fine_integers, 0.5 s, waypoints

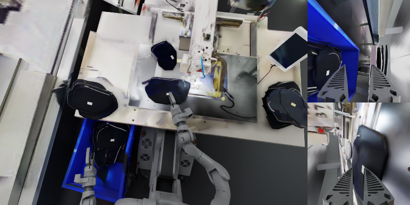R 662 56 505, 85 36 -38, -35 -15 -92, 35. L 190 572 393, 88 29 -38, 36 12 93, 83. Camera 289 110 1719, 24 5 -97, 15 -99 -1
66162,5598,50462,-17053,11284,-7573,3534,18959,57202,39320,12770,17593,11855,8349

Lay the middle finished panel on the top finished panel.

60746,3039,49103,-17105,11372,-7529,3680,18966,57202,39295,12790,17584,11852,8521
